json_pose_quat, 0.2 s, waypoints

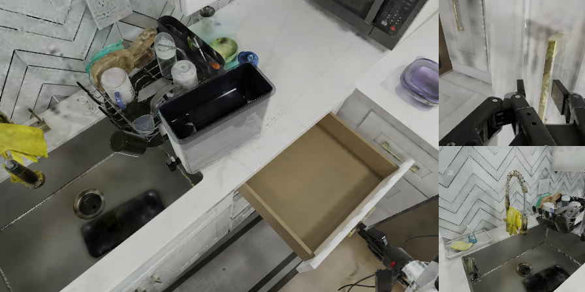R 524 -456 97, 70 52 -49, 33 38 86, 35. Camera 253 -13 1118, 44 7 -89, 16 -99 0
{"arm": {"position": [0.524, -0.456, 0.097], "rotation": [0.252, 0.344, 0.792, 0.436], "gripper": 0.035}}

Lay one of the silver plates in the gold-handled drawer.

{"arm": {"position": [0.524, -0.455, 0.099]}}
